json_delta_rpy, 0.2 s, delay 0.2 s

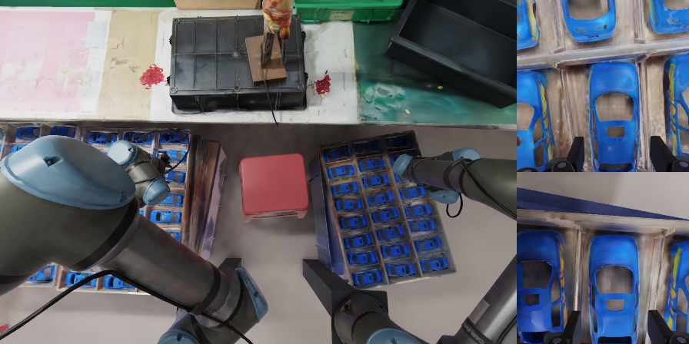R 491 -614 -334, 0 0 -100, -96 -26 0, 59. L 450 436 -175, 0 0 -100, 99 -11 0, 59. Camera 292 58 758, 18 2 -98, 1 -100 -2

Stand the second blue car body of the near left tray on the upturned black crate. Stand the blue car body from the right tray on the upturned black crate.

{"right": {"position": {"x": -0.1, "y": -0.1, "z": -0.1}, "grip": 0.23}, "left": {"position": {"x": -0.1, "y": 0.2, "z": 0.1}, "grip": 0.23}}
